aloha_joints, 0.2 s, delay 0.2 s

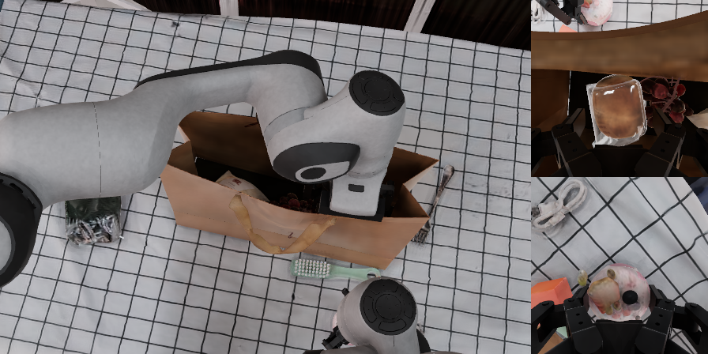R joints 19 5 -1 -169 2 174 103, 306 -152 28, 0 0 -100, -75 66 0, 62. L joints -153 -64 104 -103 56 105 67, 485 -103 129, -18 -2 -98, -2 100 -2, 75. Camera 207 -17 1111, 30 5 -95, 17 -99 0
[-2.678, -1.121, 1.807, -1.805, 0.985, 1.830, 1.167, 0.89, 0.328, 0.095, -0.016, -2.946, 0.029, 3.041, 1.798, 0.72]

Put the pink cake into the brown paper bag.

[-2.680, -1.133, 1.800, -1.797, 0.998, 1.813, 1.164, 0.89, 0.327, 0.085, -0.017, -2.953, 0.028, 3.041, 1.797, 0.24]
